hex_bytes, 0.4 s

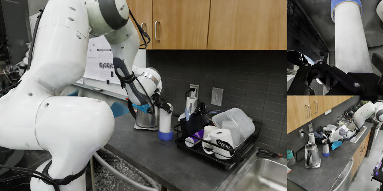R 122 351 1011, 59 72 36, -51 -1 86, 89. Camera 520, 0 25 97, 100 1 0

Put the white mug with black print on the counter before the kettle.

7FC7F25DF800800800000
